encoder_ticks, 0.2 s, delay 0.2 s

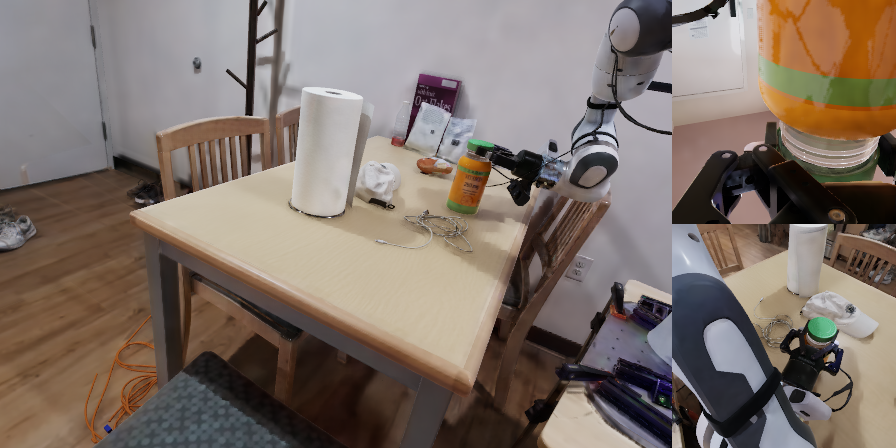R joints -12 43 -37 -124 120 67 -151, 573 -227 186, 84 52 16, -53 85 -1, 68. Camera 137 826 408, 58 -69 -43, -71 -69 14
1916,2533,1628,635,3415,2806,325,68

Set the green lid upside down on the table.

1945,2423,1545,509,3308,2807,395,28
